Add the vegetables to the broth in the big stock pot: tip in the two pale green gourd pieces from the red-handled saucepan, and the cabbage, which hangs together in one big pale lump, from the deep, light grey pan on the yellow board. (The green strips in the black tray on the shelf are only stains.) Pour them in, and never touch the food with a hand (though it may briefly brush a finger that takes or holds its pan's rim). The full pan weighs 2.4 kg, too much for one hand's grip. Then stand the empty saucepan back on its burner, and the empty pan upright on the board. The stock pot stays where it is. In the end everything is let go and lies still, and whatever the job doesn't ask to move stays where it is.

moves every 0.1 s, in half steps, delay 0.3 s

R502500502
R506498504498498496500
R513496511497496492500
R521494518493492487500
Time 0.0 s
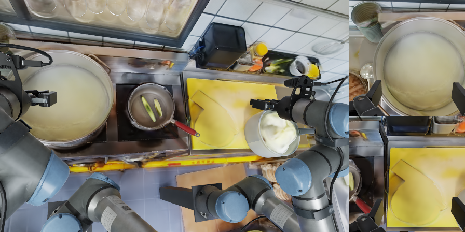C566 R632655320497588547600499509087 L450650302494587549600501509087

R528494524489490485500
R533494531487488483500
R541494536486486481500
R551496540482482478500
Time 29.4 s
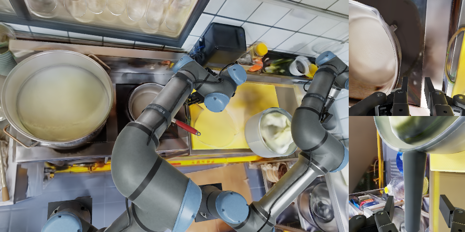C566 R764718320488564424495576565061 L587724336476597496597524510023

R500506496 L520482496501510494500
R501504494494500499500 L520482498500510496500
R499504494494500499500 L522482496501512494500
R501504494494500499500 L531476495501516492500
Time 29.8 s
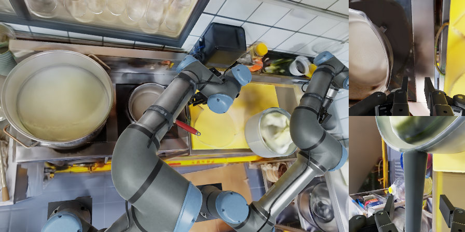C566 R764718319488561422495578562061 L592721335480598497598520502023

R501506494494500499500 L531476495499514492500
R499506494494500499500 L530474497501514492500
R498504496 L520480498501510494500
R498504496494500499500 L520486496501510494500
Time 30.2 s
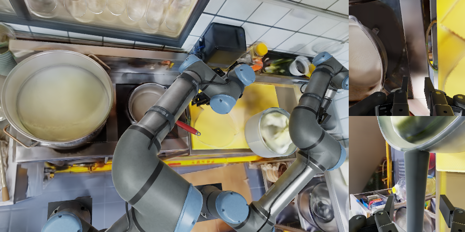C566 R764719317488558420495581559061 L596718335483599499598516494023

R500504496494500499500 L522482496501512494500
R501504494492500499500 L531476495501514492500
R501504494492500499500 L531476495501516492500
R499504492492500499500 L531474495501514492500
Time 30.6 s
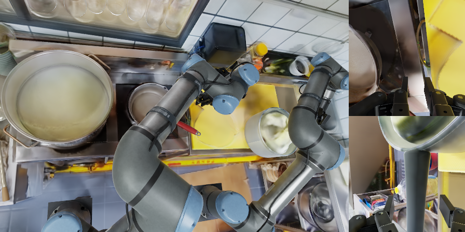C566 R764720316488555418496583556061 L600715334487599499598513487023

R500504496 L522480498500510496500
R498504496496500500500 L520480498501510494500
R498502496494500499500 L522482496499512494500
R499504494492500499500 L529480494499516492500
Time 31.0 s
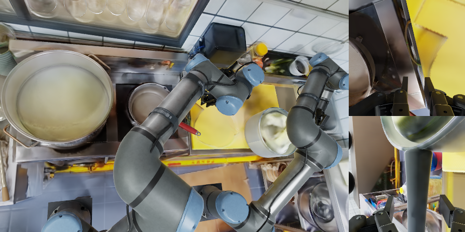C566 R764721315488552416496585553061 L604712333491600500597509479023

R499504494492500499500 L531476495501514494500
R499504494494500499500 L529482492501514494500
R498504496 L521488494498510496500
R500504496496500500500 L520486496499510494500
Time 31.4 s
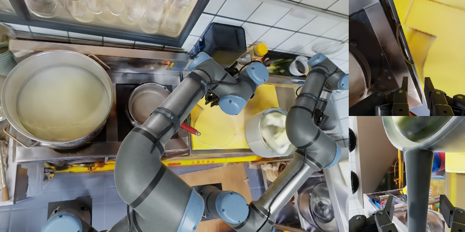C566 R764721314488549414497587550061 L609708333495600501595505471023

R500504496494500499500 L524484496499512494500
R499504494494500499500 L531480495501514492500
R498502496494500499500 L531478495501514492500
R498502496494500499500 L529480494499514492500
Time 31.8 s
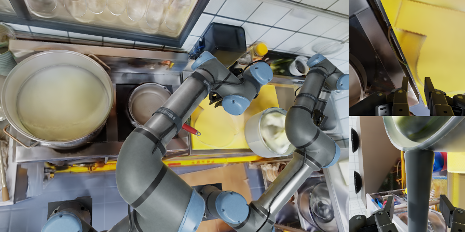C566 R764722313488547412497588547061 L613706332498600500593502464023

R500498498 L522484498501510494500
R498504496496500500500 L522486496498512496500
R498502496496500500500 L523486494500512496500
R498502496494500499500 L529480494499514494500
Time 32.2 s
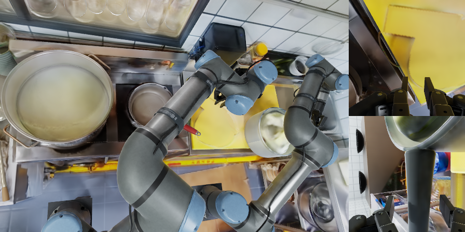C566 R764722312488544411497590545061 L617703332503600500590498457023

R498502496 L527482492501512492500
R498504496496498500500 L526482496501512492500
R498502498496498500500 L523486494501512494500
R500498498 L520484496500510496500
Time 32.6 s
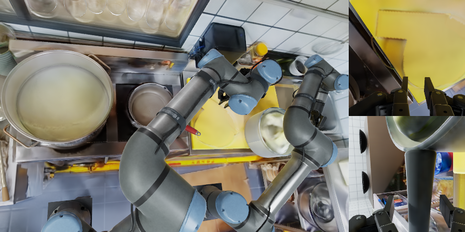C566 R764722311488541410498591542061 L622700331506600499586494450023

L518488496498508496500
R498502498498500500500 L516490495498508496500
L514490495498508496500
L512490497500508498500
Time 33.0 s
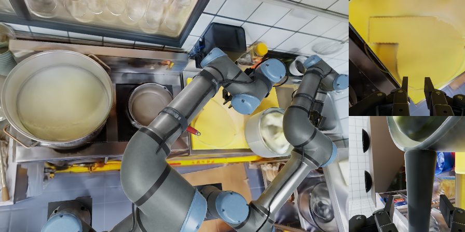C566 R764723311489540409497591540061 L625698330509600499583492445023

R500500498498500500500 L514490497500506498500
L512492497500506498500
L510494497
R500502500498500500500 L510494497500504498500
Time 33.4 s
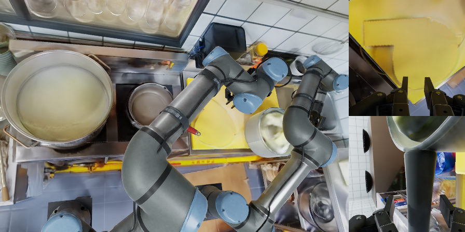C566 R764722310488539409498592540061 L628696330511599498580490441023

L510494497500504498500
L508494497498504496500
L506496499
L504496498500502498500
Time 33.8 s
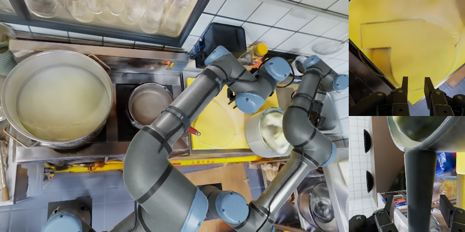C566 R764723310488538408498592539061 L630695330512599498578489439023

R500498500 L504496498
R500500498 L506496499500504500500
L506494497
L506494499
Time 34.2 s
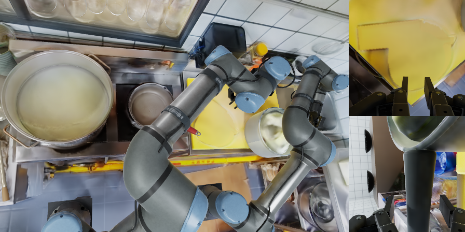C566 R764723310488538408498592538061 L630694329514599498577488438023

R500496500498500500500 L504496498500502498500
L506496499
L506496497500504498500
R498504500 L506492499
